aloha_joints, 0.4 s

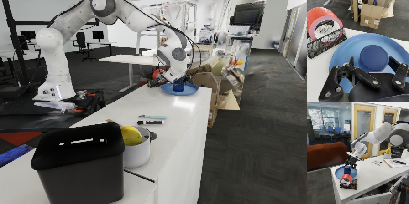R joints 8 51 -20 -86 75 112 50, 721 81 51, 16 74 -65, 98 -20 0, 84. Camera 496 -1098 409, 5 92 -38, 100 -5 0
[0.146, 0.892, -0.350, -1.494, 1.312, 1.963, 0.865, 1.00]

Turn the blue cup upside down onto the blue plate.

[0.118, 0.801, -0.402, -1.527, 1.250, 1.873, 0.891, 1.00]
